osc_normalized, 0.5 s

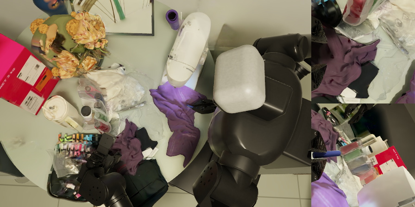R 162 -69 156, 88 46 -10, 38 -82 -44, 9. L 404 268 161, 1 -41 -91, -100 3 -2, 35. Camera 192 287 1258, 12 -26 -96, -90 -43 0

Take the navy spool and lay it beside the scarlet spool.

[-0.041, -0.144, -0.005, -0.106, 0.030, -0.023, 1.00, 0.081, 0.154, -0.027, 0.016, 0.062, 0.392, 0.22]
